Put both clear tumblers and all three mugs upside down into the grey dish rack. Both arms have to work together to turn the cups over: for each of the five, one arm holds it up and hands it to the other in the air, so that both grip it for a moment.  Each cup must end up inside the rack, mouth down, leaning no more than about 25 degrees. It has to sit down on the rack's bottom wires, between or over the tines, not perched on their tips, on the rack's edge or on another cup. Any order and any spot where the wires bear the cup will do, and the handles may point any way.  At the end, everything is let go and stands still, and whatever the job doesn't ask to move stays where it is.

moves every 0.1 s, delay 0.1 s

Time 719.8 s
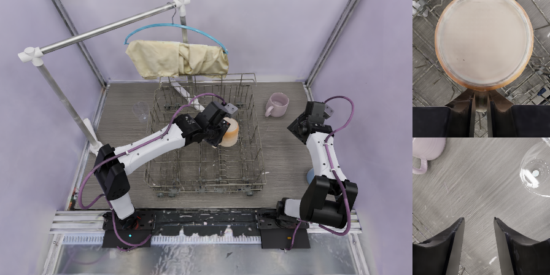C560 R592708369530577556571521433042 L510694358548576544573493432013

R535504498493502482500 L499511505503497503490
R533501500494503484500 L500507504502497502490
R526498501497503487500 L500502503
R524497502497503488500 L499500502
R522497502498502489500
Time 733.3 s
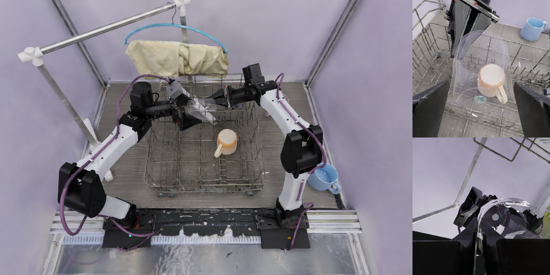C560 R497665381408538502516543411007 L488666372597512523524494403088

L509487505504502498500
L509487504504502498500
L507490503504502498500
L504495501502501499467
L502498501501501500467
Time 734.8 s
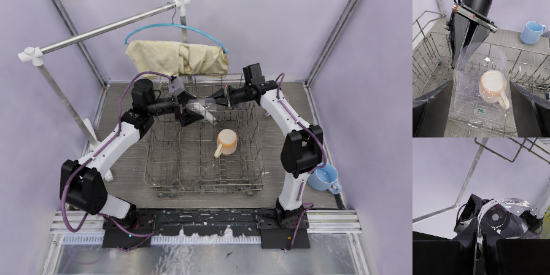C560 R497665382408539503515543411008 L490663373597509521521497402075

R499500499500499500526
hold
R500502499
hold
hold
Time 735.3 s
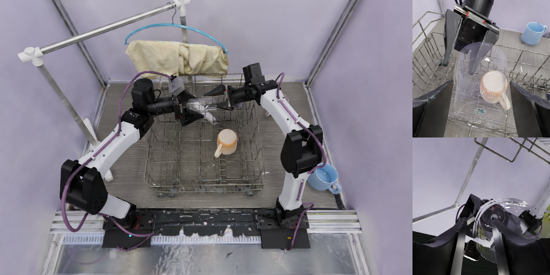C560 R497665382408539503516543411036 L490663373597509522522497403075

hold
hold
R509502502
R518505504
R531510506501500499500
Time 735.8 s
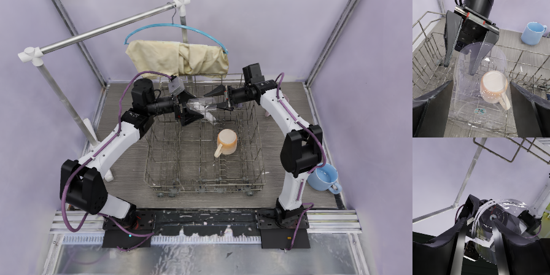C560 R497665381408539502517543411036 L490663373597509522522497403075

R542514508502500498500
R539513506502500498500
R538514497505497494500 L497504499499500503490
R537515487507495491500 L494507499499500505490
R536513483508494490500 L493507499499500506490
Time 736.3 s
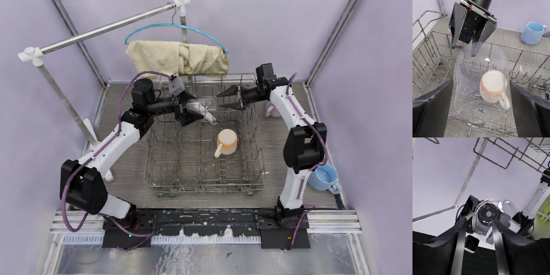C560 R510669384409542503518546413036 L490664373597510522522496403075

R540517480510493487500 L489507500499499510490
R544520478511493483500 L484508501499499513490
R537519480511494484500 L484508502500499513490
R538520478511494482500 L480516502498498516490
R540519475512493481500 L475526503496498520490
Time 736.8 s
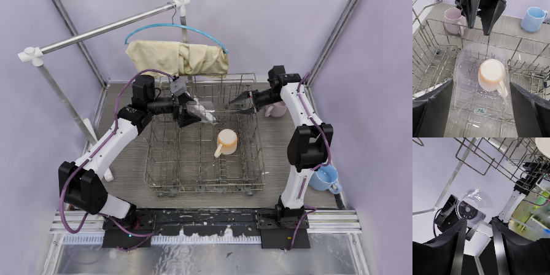C560 R522673379414550502529553420036 L489665372596520520521496402075

R536515477511494483500 L476526504495498519490
R540514474513494482506 L474528503495498521490
R543515471513493481506 L472530500494498523490
R538515472511494482505 L475526499495498520490
R541517472511494481500 L473526499495498521490
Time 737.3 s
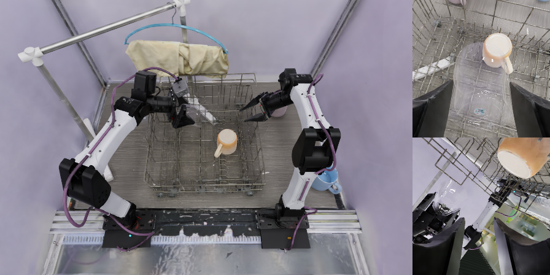C560 R534679372423564505545559433042 L482671372588542520523497403075

R542519471511494481500 L471528498494498522490
R538519473509494482500 L473524499494499520490
R541519472510494482500 L473524499494499520490
R543519472511493481500 L472525498494499521490
R541519472509494482500 L473522498494499520490
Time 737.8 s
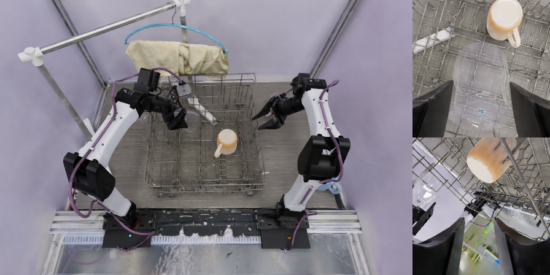C560 R547683365434574510559559445042 L475678372576562518525497403075

R543519472510494481500 L473521498494500520490
R544520471511493481500 L472521498494500521490
R542521471510494482500 L473520498494500520490
R544521473511494481500 L473519498493500520490
R545521474512493481500 L474518497493501520490
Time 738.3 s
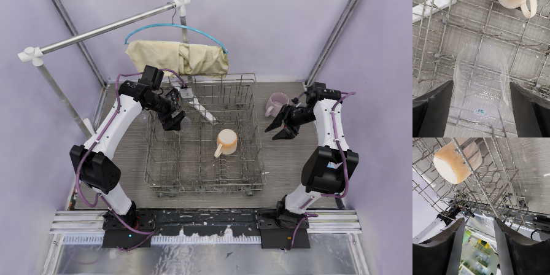C560 R560689356446582517571555457042 L468683373560578515527498404075

R544521474511493481500 L475517497493501519490
R546521473511493481500 L477516496493502518490
R546522472511493481500 L479515495493502518490
R546522472511492481500 L481513495493502517490
R546522472511492481500 L483511494493502515490
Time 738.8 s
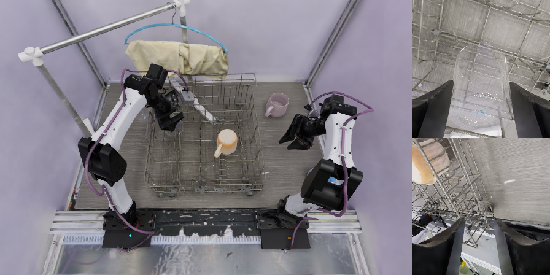C560 R575695347458587526582549469042 L461688375544589510528498404075

R546522473511492481500 L483510493493502513490
R545522472510492481500 L484509493494502512490
R545522472510492481500 L488507493495502509490
R544522472510491481500 L491505493496502507490
R543522473510491481500 L494503493496502505490
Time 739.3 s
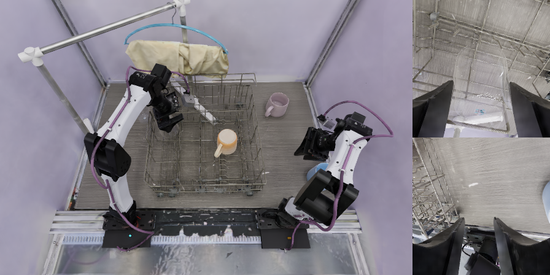C560 R590701338471588538591538481042 L458690375533594507528497404075

R540521474509491482500 L495502493497502503490
R535518477508491484500 L496502494497502503490
R529516481507492486500 L496503494497502503490
R522514485506493489500 L496503494497502502490
R513510490505494493500 L498503496497501502490
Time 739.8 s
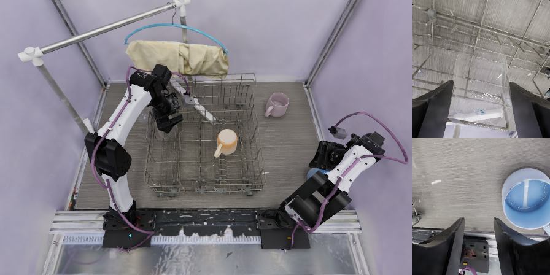C560 R605707330484587546597522491042 L457690374530595505527497404075

R509509492504495495500 L499501498
R507508492504496496500
R507509491504498496500
R506510491503499497500
R505509492503499497500
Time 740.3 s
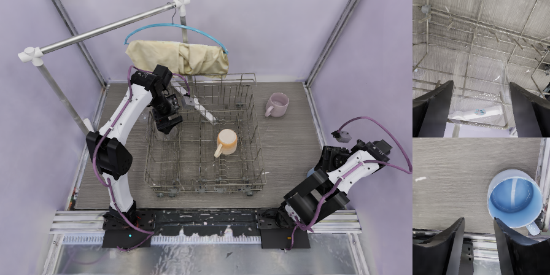C560 R610708328488586550599516497042 L457691374529596502526495404075

R505508493503498497500
R505508492503499497500
R502508493
R499508494
R497507496
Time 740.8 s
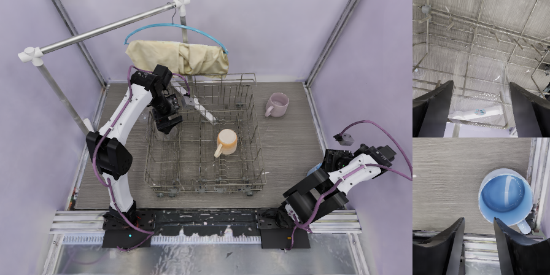C560 R613710326490585552599512499042 L457691374529596503526495404075

R496506496
R496506496
R496506496
R497504496
R499502498
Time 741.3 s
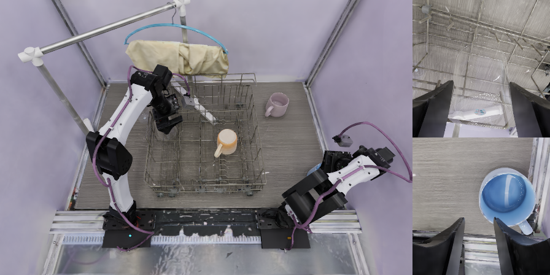C560 R612711326490585552599512499042 L457691374529596503526495404075

hold
hold
hold
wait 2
R499509503 L499509501500500498490
R499518506500499501500 L498519502
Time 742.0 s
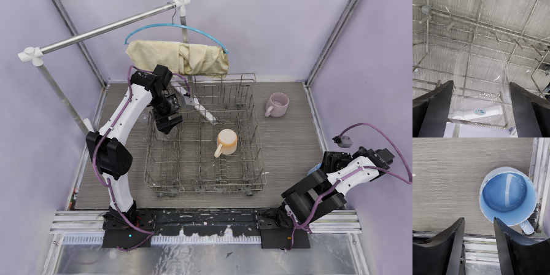C560 R612711325490584553599512499042 L457691374529596503526495404075

R498529511 L497531503499500497490
R499535516 L496537501498500497490
R500535518 L498534503500500496490
R502533518 L500531505502500495490
R505525516 L503534506503500495490
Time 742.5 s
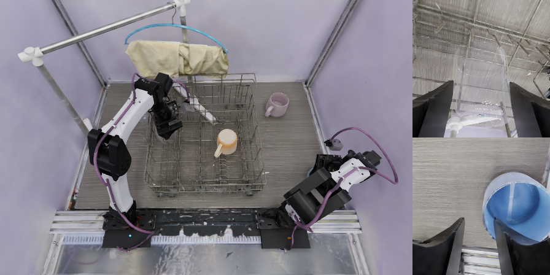C560 R610723328487584552599515501042 L455701372528596499527491404074

R506521515500502498500 L505539508502501496490
R506513511500502498500 L508541510502501496490
R505508507499502498500 L510539512503501495490
R504504503498502499500 L510543512501501495490
R503503501498502499500 L510548512500500496490
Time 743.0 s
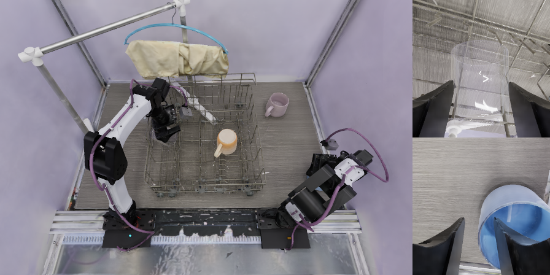C560 R610728332488583554599513501042 L453704371529596502526494404073

R502504500497502500460 L510550512499500496490
R501504499497501500460 L510553512498500497490
R501504499497501500472 L510553512497500497490
R500504498497501500495 L509553512496500497490
R500504498497501501495 L509552512496500497490
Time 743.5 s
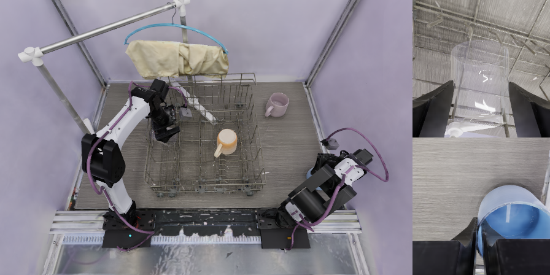C560 R611728333490583554599512500007 L453704371530595504526496403073

R500504498497501501495 L509552512496500497490
R499495497 L509552512496500497516
R499487497 L509551512496500497516
R494473499498502502495 L509550511497500498514
R488460503500504503495 L505527504
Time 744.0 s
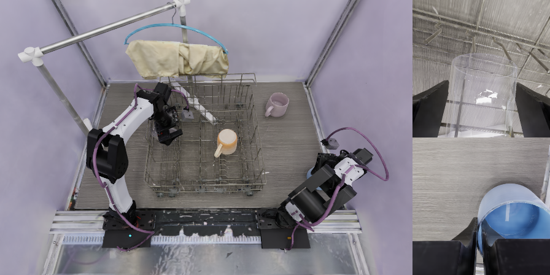C560 R610728332490584552599513499006 L454714373530595500526492404087

R490459505502504501495 L505504504502500497500
R489451509507504499495 L504494502502500497500
R487448510511505500495 L501494498
R481444511512505502495 L500494496
R484452511512503502495 L499495496
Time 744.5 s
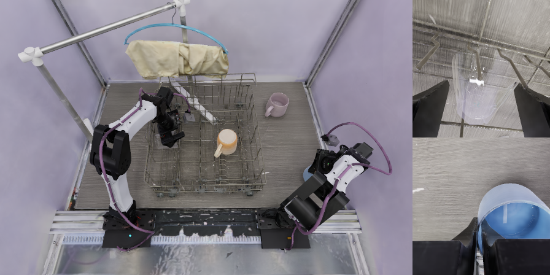C560 R604719331487585551598519493006 L456720375532595501525492404088

R480451513514502504495 L498489497
R476450513517502505495 L498483497
R471445514519502506495 L498477497
R476449514518501504495 L499477499
R469439516521501507495 L498465499
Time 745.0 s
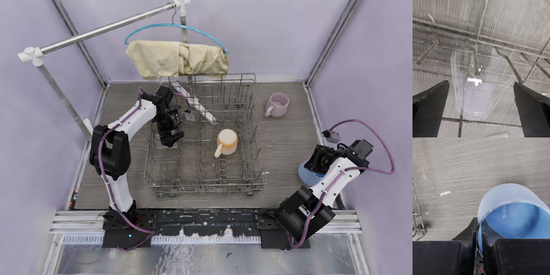C560 R596708332486580559596525489006 L456717375532595500525492404088

R462432517523501510495 L497454498
R451423518526502513495 L495437496500498500500
R460434516523500510495 L494450495
R458433516523501512495 L490447489498498500500
R456433517521502515495 L490453481498493496500
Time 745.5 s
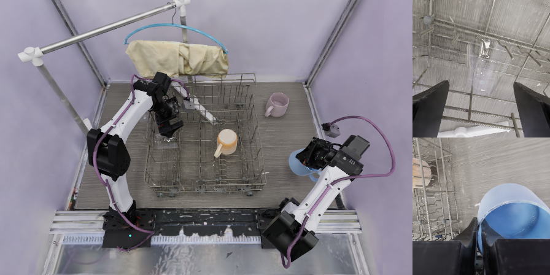C560 R582692336482567572593536490006 L457700377534594505525496403088

R449425520522502518495 L493448480501488491500
R462434518521501512495 L494463483501489491500
R471434518521504510495 L495469485502488491500
R479438519520506509495 L498477488501488491500
R476437521520506509495 L499483490501487490500
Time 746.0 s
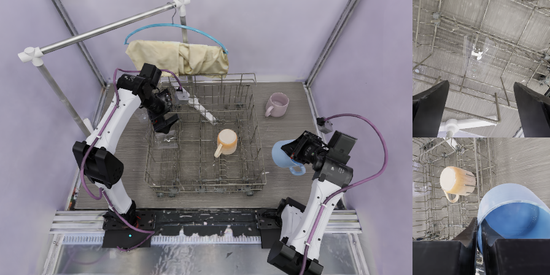C560 R565680339471554579583555493006 L456684372542590513534498406088

R480441519520504507495 L499488494501489492500
R482437519521506507495 L500487496502489491500
R482433521522508509495 L502485498503488490500
R477427522524508510495 L502485496504487489500
R483432518523506508495 L501488499503490492500
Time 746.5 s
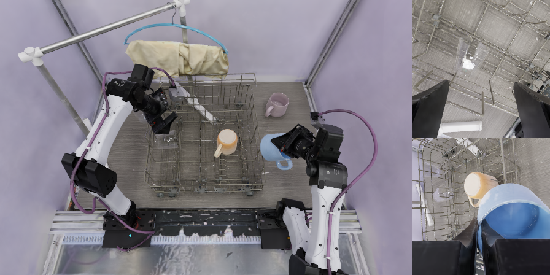C560 R554673342465549580576565493006 L457678367549585520545495411088

R494436517523508507495 L500491502503492494500
R494434519523509510495 L502491503503491492460
R484429520524507513495 L503491501502489490460
R482432516524504511495 L501492501502491492467
R480426517524505514495 L502485501504490490494
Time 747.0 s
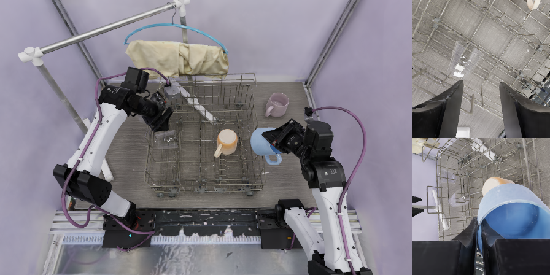C560 R545667345463543582570571494006 L458675364555579527553493415049

R479422519525506519495 L505485501504488488500
R487424518525507517495 L503491501502489490500
R493428514524505515495 L502494504502492493500
R491426513524505518495 L504491505503491491500
R489427513524505518495 L505494504502491491500
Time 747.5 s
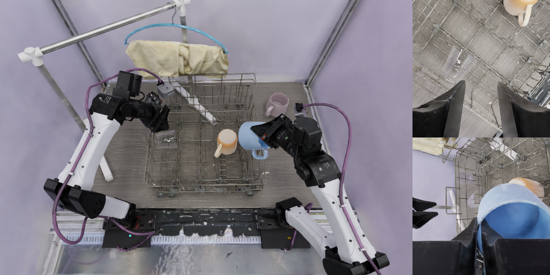C560 R536663348459537583562578495006 L459670362560572536560490421045

R490429510524504516495 L503496504502493493500
R482427510523501522495 L505488503503491488500
R478426512522501527495 L508484502504489483500
R482430511521501525495 L507489502503490486500
R478432508521498529495 L507483503503490482500
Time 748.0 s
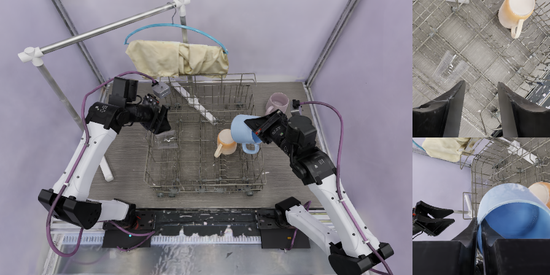C560 R529656351455528585551586499006 L461668359564564542566482427045

R479436508519498531495 L508479506504490479500
R475437506519496535495 L509480506502491475500
R471432504520493538495 L509478506502491473500
R471427503520493541495 L509473508504492471500
R483426500520495534495 L507478510504495479500
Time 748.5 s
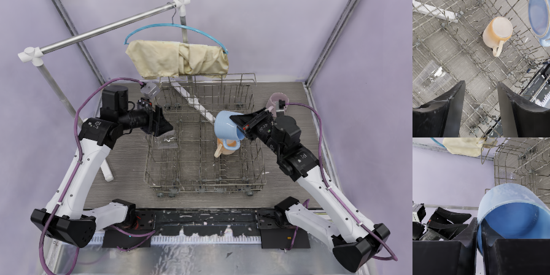C560 R516657355446518582530595499006 L463663356573546550566466433045

R494425496521498528495 L505483511503497486500
R504425493521500522495 L503487513503498493500
R497427493521498526495 L503488511503497488500
R487431493519494531495 L503486509502496482500
R478432495518492537495 L503482507502496476500
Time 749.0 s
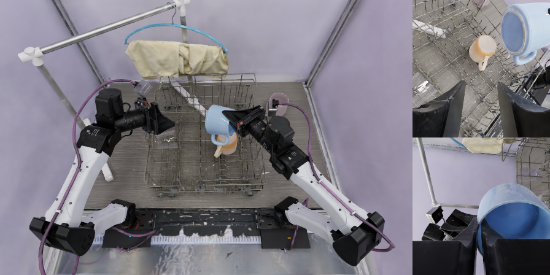C560 R510652357442506581513599502006 L466658355579532552561455435045

R478433496517492538495 L504475506503498473500
R483428494518493540495 L506471506505500472500
R497422491520496535495 L504475507505500479500
R509419489521499530495 L503481508505500487500
R517421487521501525495 L500484509504499493500
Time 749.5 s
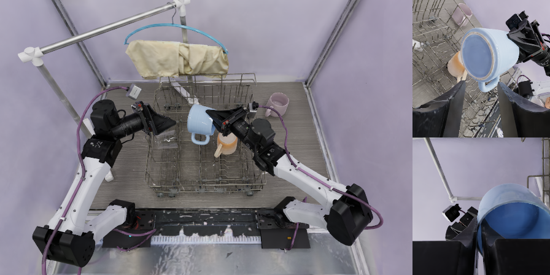C560 R497654359434495575492600499006 L467655354584510553547439436045

R519426487519502521495 L498490509504498496500
R518433488518502519495 L497495509503497498500
R512436489516500522495 L498493508502499491500
R506436489516499525495 L500491505502501485500
R504442490515499523495 L501493503501502485500
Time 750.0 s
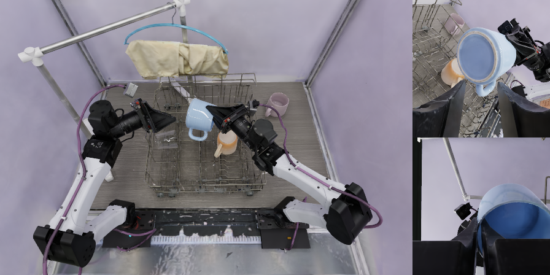C560 R498647359435485574482598504006 L468651355585502552542437434045

R504452491513499518495 L503486498502505483500
R506460492511500514495 L504479496504507482500
R509461493511501512495 L503481496504506483500
R509462493511501511495 L503484497502507483500
R508464493511501510495 L503486498502507483500
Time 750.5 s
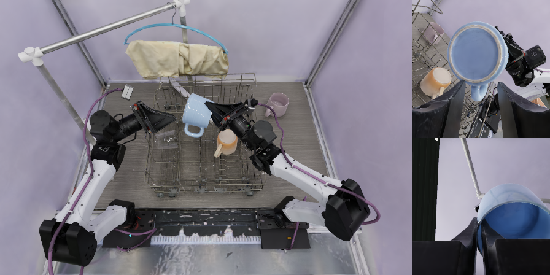C560 R496642358436476573472596507006 L469649354587484546524431432045

R508466493510501510495 L502488499501506486500
R507470494509501508495 L501489499501505486500
R505475495507500507495 L501487498502505486500
R504480496505500505495 L500491500501503490500
R502487497504500503495 L500495502500502493500
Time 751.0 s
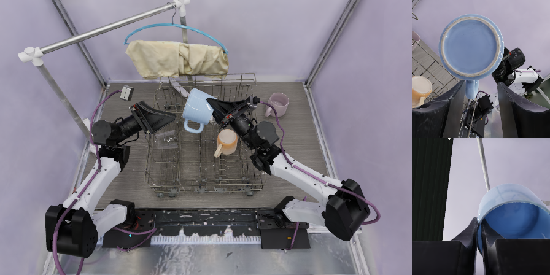C560 R498636358439467572466593513006 L470646352587469538506429430045

R501495498 L499496503500500496500
R499502500 L499499504
R498506501 L499503507498498499500
R498506501 L499505508497498499500
R498506502 L499506508497498499500
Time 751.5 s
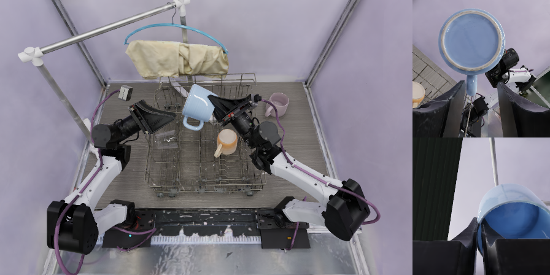C560 R499632357440462570463591517006 L470644351587465535501431428045

R499506502 L499504507497498499500
R499506502 L499501505
R499505502 L499498503
R499505502 L499498503
R499505501 L499498502
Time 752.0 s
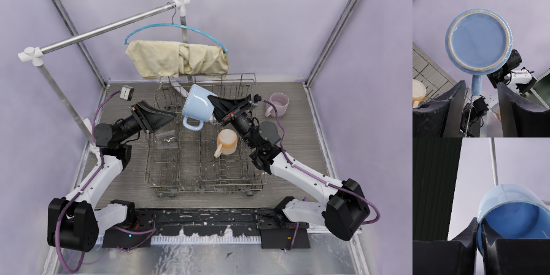C560 R498632357440463570463591517006 L470646352587466536501429430045

R499505501
R499504501
R500503501
R500502501
hold
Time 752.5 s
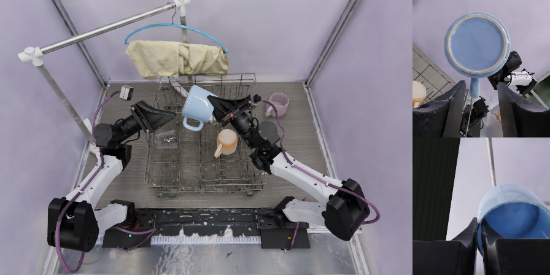C560 R498633357439464571464592516006 L470646353586465537502429430045

hold
hold
L507503501503500500500
L515507502505500499500
L523509502505499499500
L529511500504500499500
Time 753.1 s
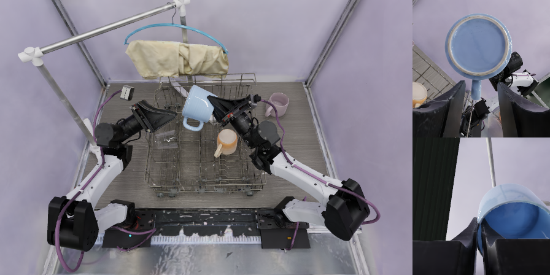C560 R498633357439464571464592516006 L472646353586465537502429429045

L525509498504499499500
L520507500503498500500
L517507501502497500500
L515507501
L514507501
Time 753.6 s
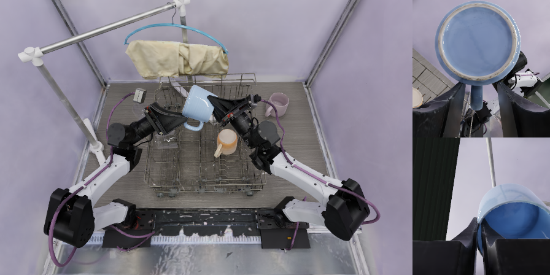C560 R498633357440464571464592516006 L480648352586463536501431427045

L510506502
L510506501
L510505500
L512505499
L511505499
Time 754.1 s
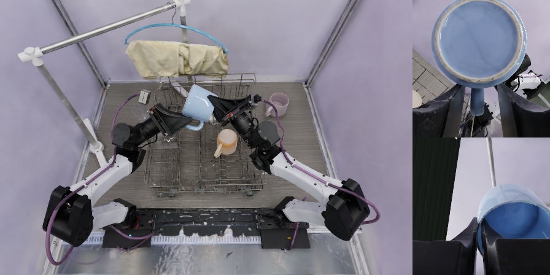C560 R498633357440464571464592516006 L484649352585463537502431427045

L508505500
L505504500
L504504499
L504503498
L504503498501502501460
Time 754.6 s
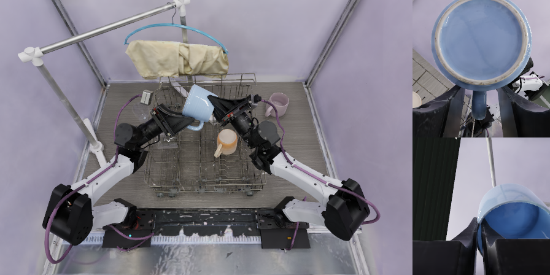C560 R498633357440464571464592516006 L485650353585463538502431428045

L504503498501501501460
R498502498 L502502499501501500468
R498503498 L501500498500501500486
R498503498 L501500498500501500486
R498503498 L501500498500501500486
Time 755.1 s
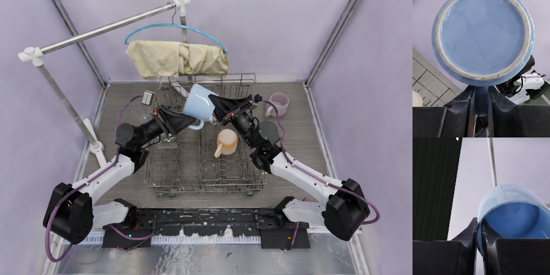C560 R499633358441463572463592516006 L486650353585463537503432427015

R498502498
R498502498
R498502498
R498502498
R498502498
R498502498
R498502498
R498502498
R498502499
R498502499
R498502499
R498502499
R498502499
R498502499
R498501499
R498501499499499499531
R498502499499499499531
R499502501499500499527
R505502508498503500500 L496493503503497498490
R506502509498504500500 L494491505503496498490
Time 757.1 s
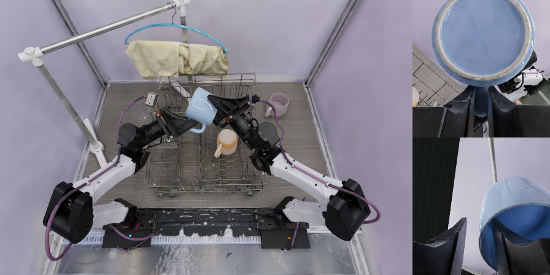C560 R497633355437463569463592516036 L488653351587466535501429429015

R506502509498504500500 L495491505503496498490
R505502507498503500500 L495491505503496498490
R504502507498503500500 L496492504503497498490
R504502507498503500500 L496492503503497498490
R512505503 L496492502503498498490
R520508500 L497492501503498498490
R531512495 L498493499503499499490
